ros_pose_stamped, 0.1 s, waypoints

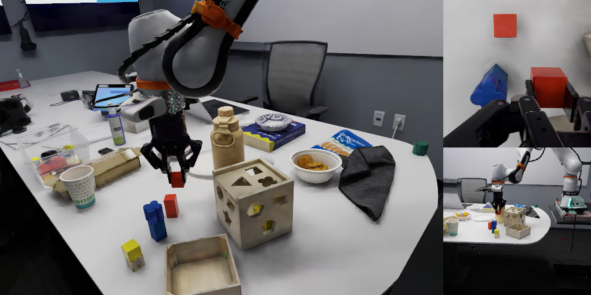R 579 260 150, 4 -3 -100, -71 -70 0, 29. Camera 78 555 481, 68 -60 -42, -69 -72 -8
pose: {position: {x: 0.5790, y: 0.2595, z: 0.1503}, orientation: {x: 0.923, y: -0.385, z: 0.024, w: 0.009}}
gripper: {position: 0.0288}

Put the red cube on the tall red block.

pose: {position: {x: 0.6371, y: 0.2577, z: 0.1259}, orientation: {x: 0.930, y: -0.368, z: 0.003, w: 0.004}}
gripper: {position: 0.0013}
